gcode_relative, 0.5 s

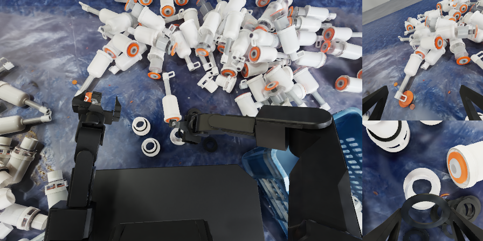R 338 -79 109, 6 32 -95, 98 -17 0, 64. L 435 224 286, 92 0 -39, -12 -95 -29, 99. Camera 162 -11 955, 26 -6 -96, -4 -100 5

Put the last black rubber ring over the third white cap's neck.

T1 G91 G1 X0.5 Y13.2 Z-6.1 A-0.5 B0.4 C0.2 S60.8
